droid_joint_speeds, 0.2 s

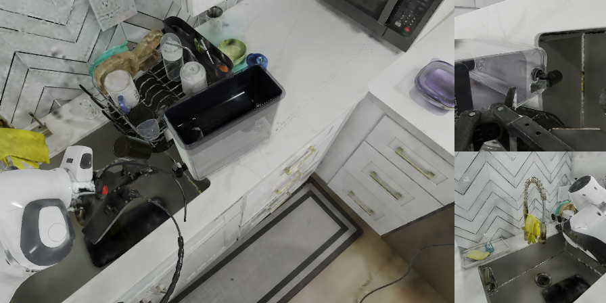R joints -53 -53 83 -128 14 130 -20, 498 229 390, 45 -50 -74, -50 54 -68, 88. Camera 253 -13 1118, 44 7 -89, 16 -99 0

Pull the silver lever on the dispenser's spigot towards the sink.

done
